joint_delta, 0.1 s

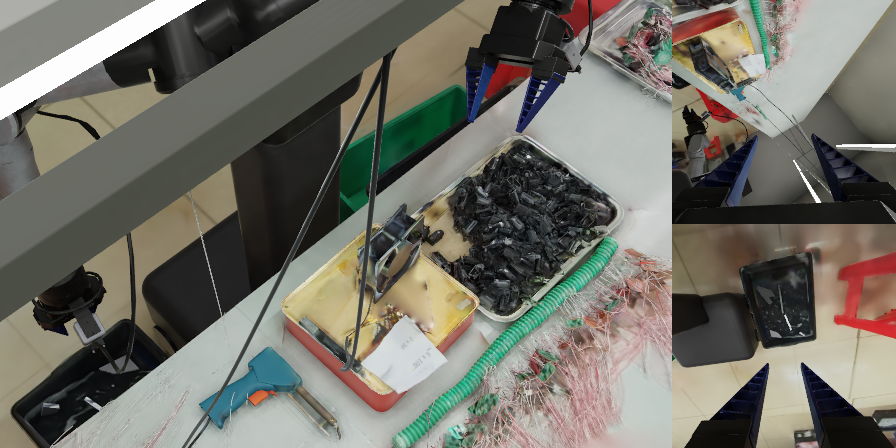R joints 44 -50 17 -80 120 -23 77, -144 -469 -143, -1 -2 -100, -12 -99 2, 47. L joints -52 56 -3 -136 90 81 -66, 330 25 419, 34 -71 -62, 88 1 47, 81. Camera 717 -630 1227, -42 40 -82, 69 72 0

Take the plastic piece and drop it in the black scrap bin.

done
